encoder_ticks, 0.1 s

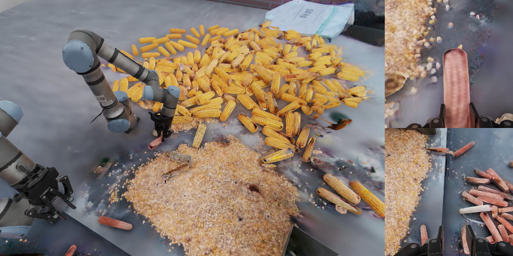R joints -72 -53 -112 -78 80 16, 369 -374 424, 48 -2 -88, -3 -100 1, 33. L joints -56 -80 -144 -66 75 145, 291 257 40, -13 -41 -90, -95 31 0, 33. Camera 833 -496 1114, -28 62 -73, 91 41 0
1224,1450,769,1162,2964,2234,33,1413,1133,413,1294,2901,3693,33

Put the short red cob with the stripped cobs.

1224,1450,769,1162,2964,2234,33,1413,1161,428,1252,2901,3693,0
